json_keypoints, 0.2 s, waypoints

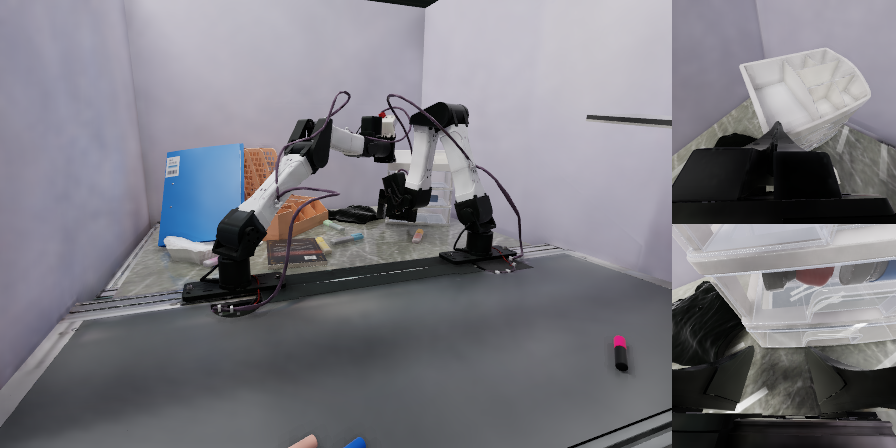R 397 -282 37, 84 -50 -22, -52 -85 -7, 86. L 434 -279 243, 59 -81 -3, -81 -59 -1, 0. Camera -677 316 307, 92 -31 -24, -32 -95 0
{"right": {"points": [296.2, -222.7, 63.9, 424.7, -237.0, 41.2, 369.3, -327.3, 33.3]}, "left": {"points": [362.8, -182.5, 246.8, 425.6, -285.2, 243.4, 441.7, -273.4, 243.5]}}

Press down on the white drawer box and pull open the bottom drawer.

{"right": {"points": [296.2, -222.7, 63.9, 424.8, -236.9, 41.2, 369.2, -327.5, 33.3]}, "left": {"points": [361.8, -181.3, 227.7, 424.8, -282.9, 213.6, 440.9, -271.0, 213.7]}}
